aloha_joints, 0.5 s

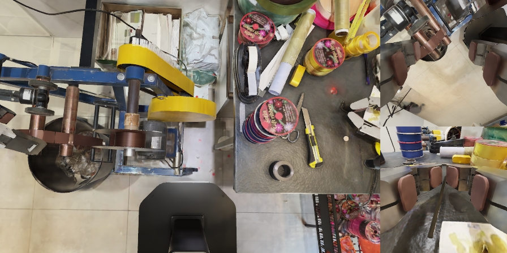R joints -38 24 142 42 27 93 -152, 521 -481 43, 33 90 -30, 94 -35 0, 16. L joints -149 -74 114 -106 -70 148 -23, 440 426 160, -8 -3 -100, -67 -74 8, 102. Camera 364 19 838, 13 -2 -99, 0 -100 2
[-2.608, -1.295, 1.984, -1.850, -1.221, 2.582, -0.398, 1.00, -0.667, 0.426, 2.476, 0.733, 0.471, 1.622, -2.651, 0.15]

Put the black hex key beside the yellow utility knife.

[-2.608, -1.300, 1.986, -1.851, -1.222, 2.581, -0.404, 1.00, -0.300, 0.075, 2.344, 1.393, 0.181, 1.077, -2.614, 0.15]
